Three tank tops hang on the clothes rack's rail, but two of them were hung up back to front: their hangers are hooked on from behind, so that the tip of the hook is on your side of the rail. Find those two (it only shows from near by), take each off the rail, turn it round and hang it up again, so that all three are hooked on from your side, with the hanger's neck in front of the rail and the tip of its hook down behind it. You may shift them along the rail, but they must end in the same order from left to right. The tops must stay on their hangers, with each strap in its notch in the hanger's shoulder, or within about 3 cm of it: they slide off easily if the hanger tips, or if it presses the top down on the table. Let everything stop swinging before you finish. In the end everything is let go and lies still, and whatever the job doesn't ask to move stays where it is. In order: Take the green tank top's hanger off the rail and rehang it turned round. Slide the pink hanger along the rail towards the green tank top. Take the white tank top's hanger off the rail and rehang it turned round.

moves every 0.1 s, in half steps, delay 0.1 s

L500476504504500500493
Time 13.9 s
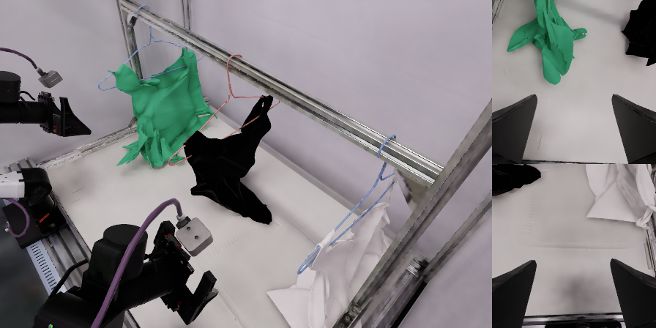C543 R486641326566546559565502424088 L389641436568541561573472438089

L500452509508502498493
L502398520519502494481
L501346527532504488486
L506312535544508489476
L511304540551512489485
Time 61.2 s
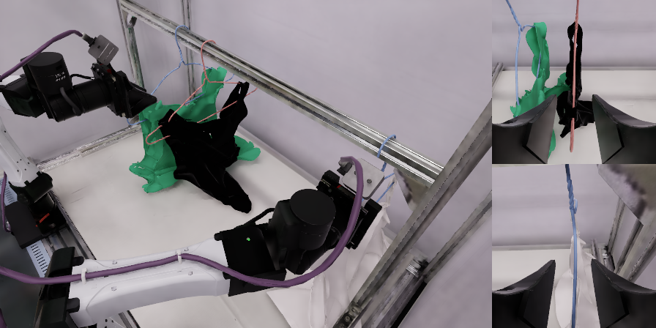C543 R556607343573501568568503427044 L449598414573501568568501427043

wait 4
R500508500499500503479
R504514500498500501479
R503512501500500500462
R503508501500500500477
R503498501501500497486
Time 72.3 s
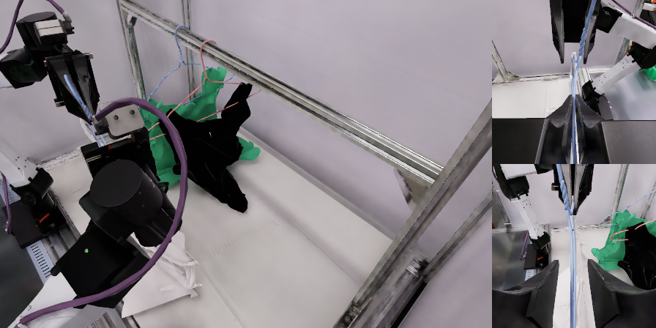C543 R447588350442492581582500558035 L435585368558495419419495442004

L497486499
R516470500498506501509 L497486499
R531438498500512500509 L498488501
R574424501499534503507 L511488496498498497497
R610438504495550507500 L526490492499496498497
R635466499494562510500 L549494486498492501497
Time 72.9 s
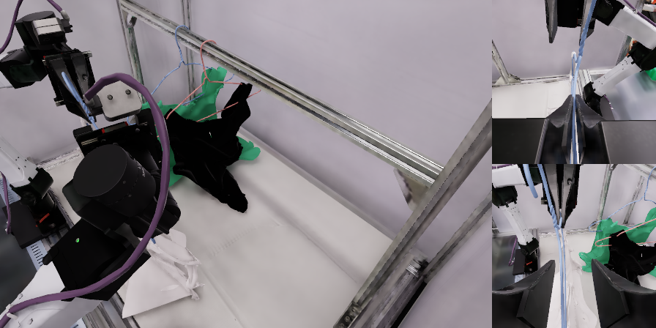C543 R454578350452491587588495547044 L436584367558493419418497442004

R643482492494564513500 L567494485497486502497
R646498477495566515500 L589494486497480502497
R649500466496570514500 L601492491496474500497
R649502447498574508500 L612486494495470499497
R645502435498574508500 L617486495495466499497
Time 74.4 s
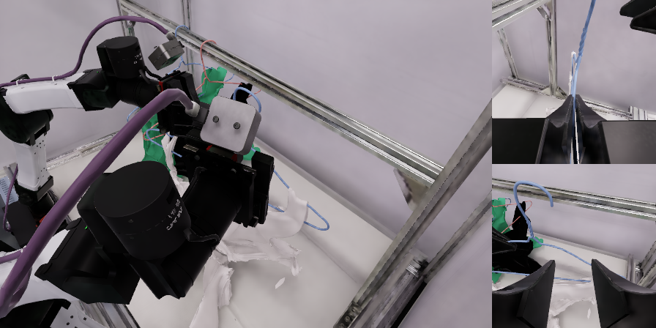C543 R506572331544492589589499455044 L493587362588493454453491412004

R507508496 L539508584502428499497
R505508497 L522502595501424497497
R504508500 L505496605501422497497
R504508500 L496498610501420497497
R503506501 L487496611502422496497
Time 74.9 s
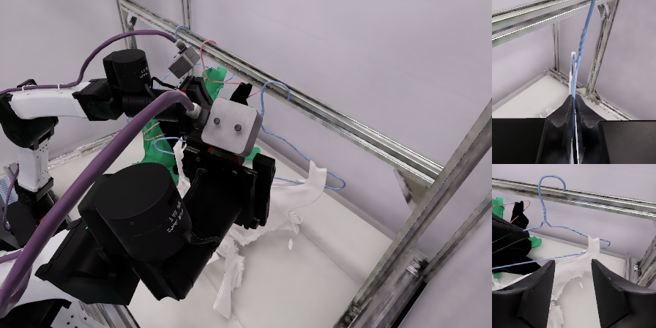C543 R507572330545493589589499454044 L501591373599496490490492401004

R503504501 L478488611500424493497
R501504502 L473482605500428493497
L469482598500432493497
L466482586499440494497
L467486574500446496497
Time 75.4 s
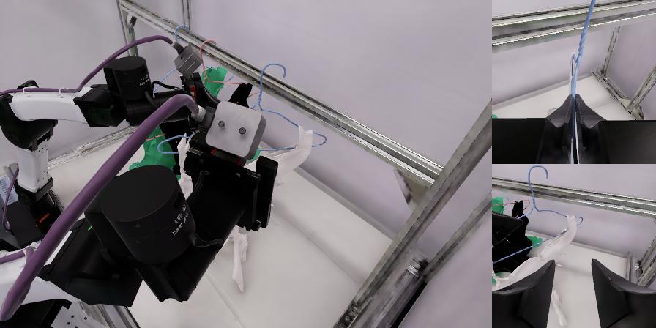C543 R507573330545493589589500454044 L499592389595495529529495404004

L472492560499456498497
L475498549500462500497
L484498532500474500497
L488496519499484498497
L490492510499490498497
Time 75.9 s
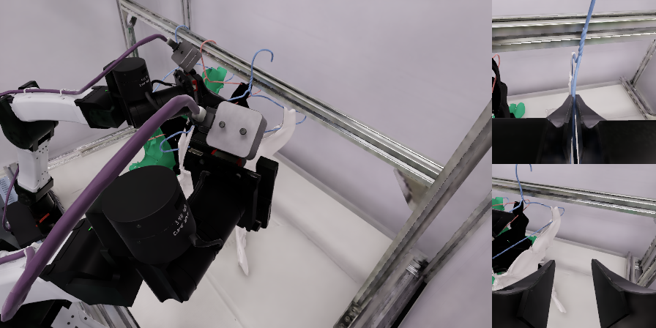C543 R507573330545493589589500454044 L496593398586495550550495414004

L492488507499494498497
L493488504
L495488503
L494494501
hold
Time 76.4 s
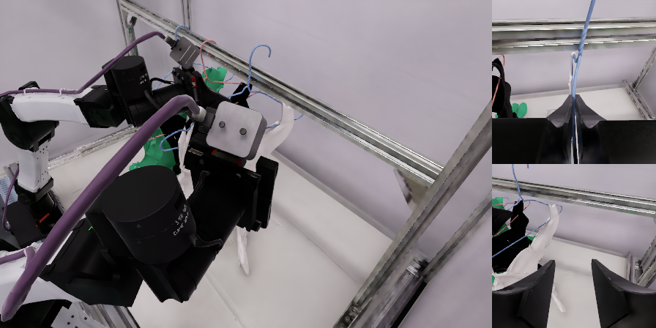C543 R507573330545493589589500454044 L495591399585494553552494415004

L498506501
L500506500
L500506500
L500504500
L500504500
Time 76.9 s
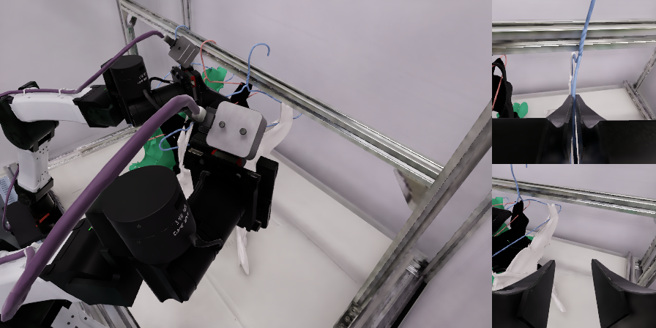C543 R507573330545493589589500454044 L495591399584494553553494415004

hold
hold
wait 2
L507506500496500498497
L513510502494498497497
L515518503495496499497
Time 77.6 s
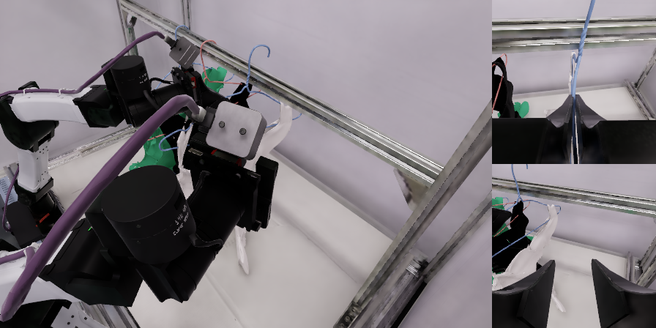C543 R507573330546493589589500454044 L495591399584494553553495415004

L516524504493494500497
L513526506493494500497
L507522508492494498497
L501522506491494496497
L501530506493494495497
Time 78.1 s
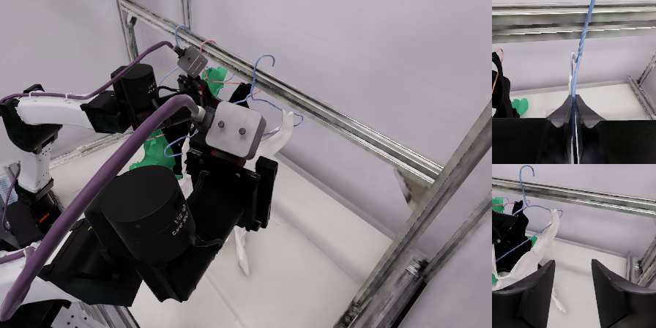C543 R507573330546493589589500454044 L497596399584497554554496416004

L503542505494492494497
L502542503497492490497
L497528506498490485497
L492518507500490484497
L488506511500492488497
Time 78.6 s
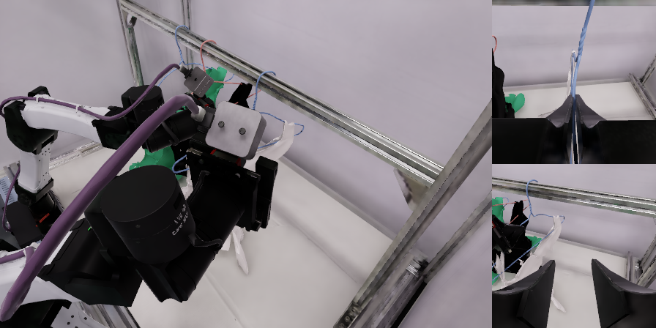C543 R507573330546493589589500454044 L500605398582495556556494417004

L484502512501492495497
L481500511500492500497
L481500511501494502497
L483500510
L484500509
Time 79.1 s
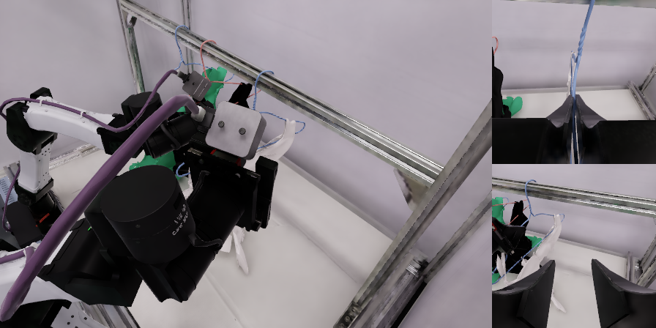C543 R507573330546493589589500454044 L500605399581491558558491419004

L485500506
L491500505
L497502502
hold
hold
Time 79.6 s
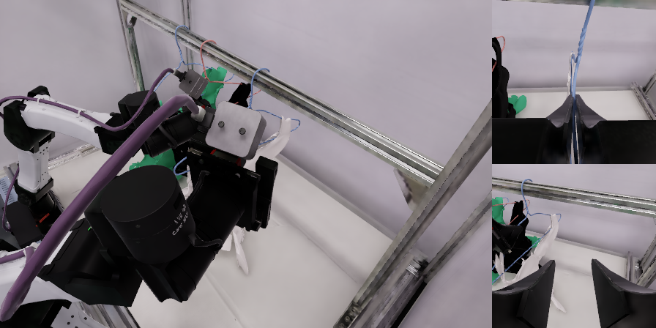C543 R507573330546493589589500454044 L498605400579491560560491420004

hold
hold
hold
hold
hold
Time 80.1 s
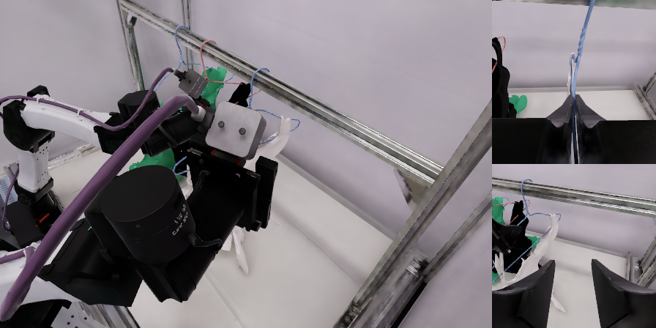C543 R507573330546493589589500454044 L498605400579491560560492420004

hold
L500498500
L498492501500500500497
L492492509
L484492516500496500497
L477494525
L472496532499494498497
L475500533497494499497
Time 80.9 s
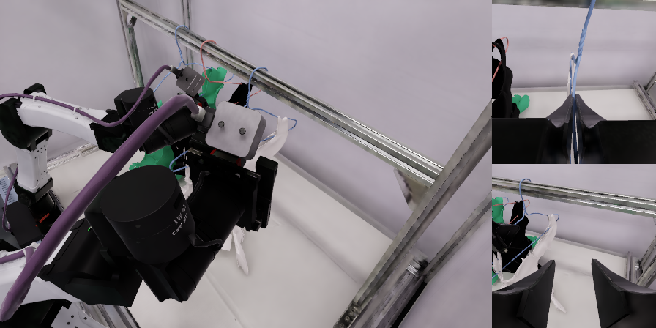C543 R507573330546493589589500454044 L495604401580492560559493420004

L477504529496492498497
L485508522498494497497
L489512518498494497497
L494512513498494497497
L499512510497494499497
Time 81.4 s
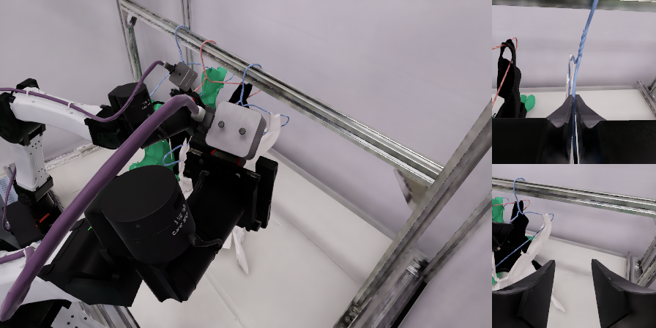C543 R507573330546493589589500454044 L492604405579492560560492420004

L499512510
L499512510
L499512510
L499512510
L500512507
L500512507
L499512505
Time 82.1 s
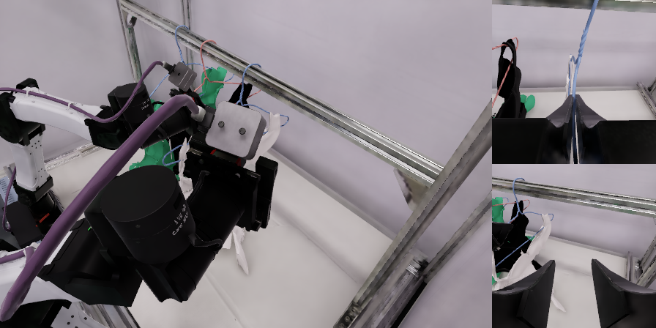C543 R507573330546493589589500454044 L492604405579491561560492421004

L500510504
L500510504
L503506505498498501537
L505502504500498500537
L496496493500500500535
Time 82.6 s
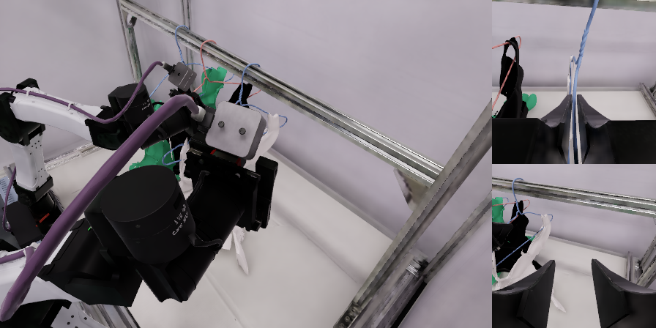C543 R507573330546493589589500454044 L491605406577492563562492422023

L488488479499504498507
L465474458
L440458440501506497500
L410440415500506496500
L391428406500506493500
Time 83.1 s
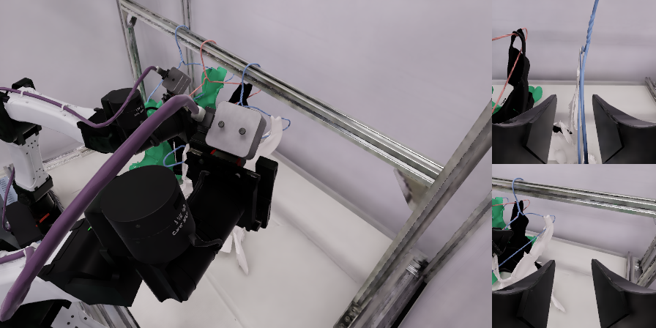C543 R507573330546493589589500454044 L486606401576494564564493423043

L397434421500502493500
L411448438
L450466469
L478482485
L496488498
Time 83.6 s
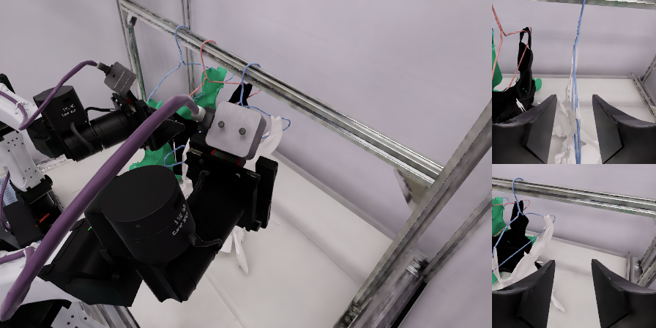C543 R507573330546493589589500454044 L468597387577493563563491422043

L502486496
L504486495502506496500
L506484494502506496500
L506486494502506496500
L505488493502506496500
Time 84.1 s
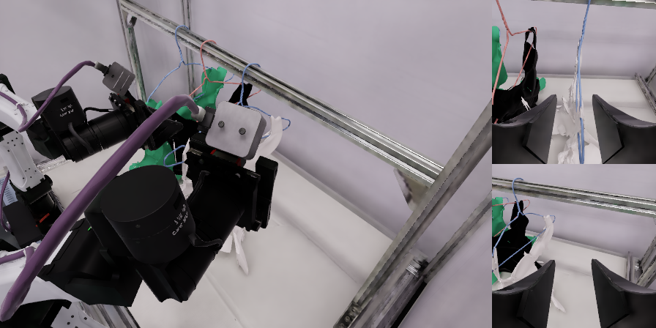C543 R507573330546493589589500454044 L468597387576493565564492424043

L505490493501506497500
L505492493501506497500
L504496495
L503496498
hold
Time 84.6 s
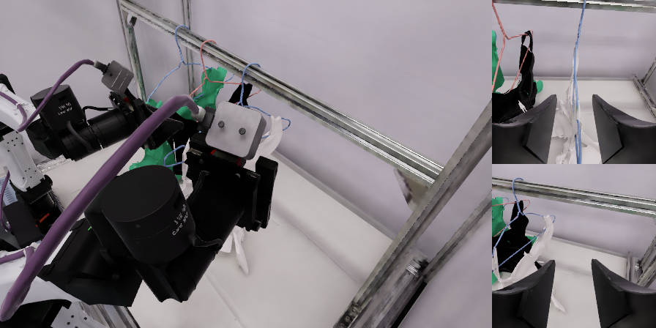C543 R507573330546493589589500454044 L468596387577491563562492422043

hold
hold
hold
hold
hold
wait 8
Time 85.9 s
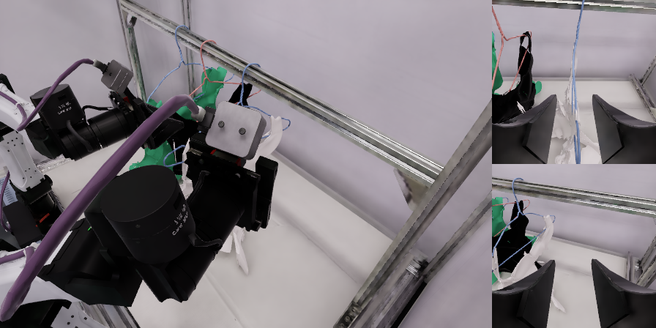C543 R507573330546493589589500454044 L469595386578491562562492422044

done
